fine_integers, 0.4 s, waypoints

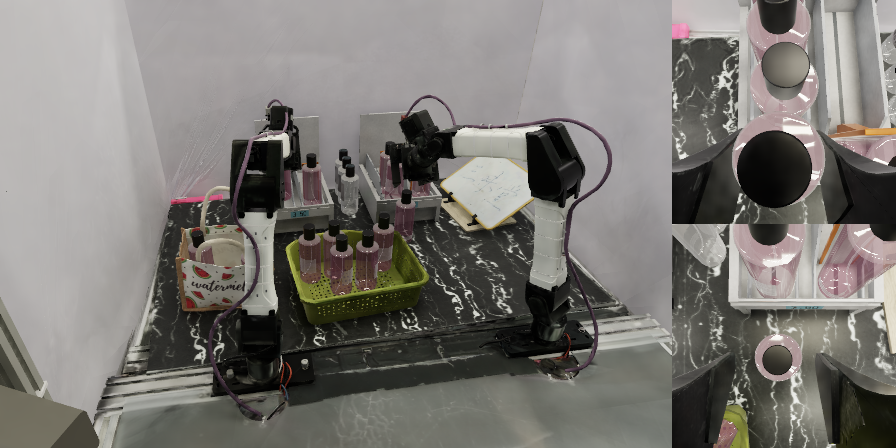R 435 -111 193, 81 0 -59, 0 -100 1, 67. L 558 226 199, 86 1 -50, 2 -100 0, 52. Camera -653 264 776, 83 -14 -54, -16 -99 0
43501,-11109,19258,27982,60,14153,6669,55815,22619,19907,-27168,-253,-15649,5177

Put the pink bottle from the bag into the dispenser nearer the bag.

43500,-11110,19255,27982,61,14151,6610,55167,22579,16916,-27243,-150,-15549,1044
